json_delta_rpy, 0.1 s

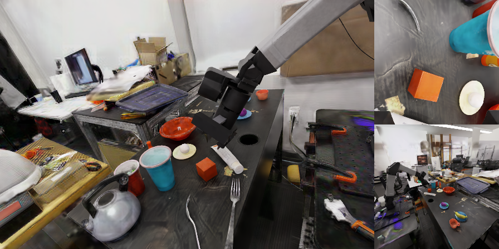R 462 137 105, 49 23 -84, 87 -11 48, 35. Camera 229 544 439, 55 -69 -47, -83 -51 -22

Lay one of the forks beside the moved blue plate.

{"arm": {"position": {"x": -2.4, "y": 13.7, "z": -2.4}, "rotation": {"roll": -1.2, "pitch": 1.0, "yaw": 3.5}}}
